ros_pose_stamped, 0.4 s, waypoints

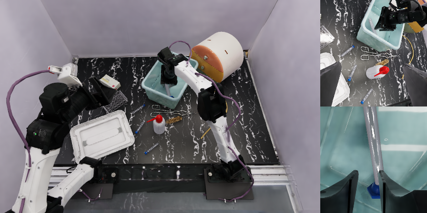R 469 -29 81, 39 12 -91, 1 -99 -12, 31. L 218 212 374, 89 -32 -32, -14 -86 49, 90. Camera -179 -1 949, 50 1 -86, 0 -100 -1
right_pose: {position: {x: 0.4690, y: -0.0294, z: 0.0809}, orientation: {x: -0.978, y: 0.007, z: -0.201, w: 0.062}}
right_gripper: {position: 0.0310}
left_pose: {position: {x: 0.2181, y: 0.2119, z: 0.3737}, orientation: {x: 0.809, y: 0.080, z: 0.525, w: 0.253}}
left_gripper: {position: 0.0898}

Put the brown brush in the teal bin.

right_pose: {position: {x: 0.4386, y: -0.0100, z: 0.1383}, orientation: {x: -0.967, y: 0.172, z: -0.131, w: 0.132}}
right_gripper: {position: 0.0307}
left_pose: {position: {x: 0.2181, y: 0.2119, z: 0.3740}, orientation: {x: 0.808, y: 0.080, z: 0.526, w: 0.253}}
